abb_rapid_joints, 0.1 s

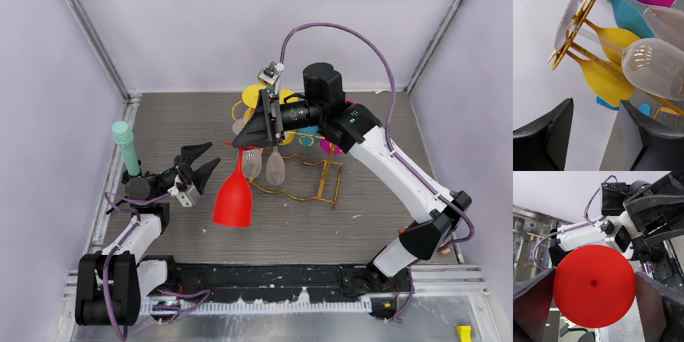R joints 39 91 101 -27 -53 48, 209 64 425, -7 99 -16, 49 -10 -87, 76. L joints -1 62 19 71 66 33, 272 155 281, 36 -91 19, -43 -34 -83, 46. Camera -170 25 965, 50 2 -87, -1 -100 -2
T_ROB_R: MoveAbsJ [39.3,90.9,101.4,-26.8,-53.0,48.1], vmax, fine, tool0;
T_ROB_R: g_MoveTo 75.5;
T_ROB_L: MoveAbsJ [-0.8,61.9,19.0,70.9,65.6,32.6], vmax, fine, tool0;
T_ROB_L: g_MoveTo 45.6;

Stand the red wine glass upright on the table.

T_ROB_R: MoveAbsJ [39.7,95.2,106.6,-25.0,-55.9,55.9], vmax, fine, tool0;
T_ROB_R: g_MoveTo 34.8;
T_ROB_L: MoveAbsJ [3.1,55.3,18.3,68.1,70.7,33.0], vmax, fine, tool0;
T_ROB_L: g_MoveTo 46.0;
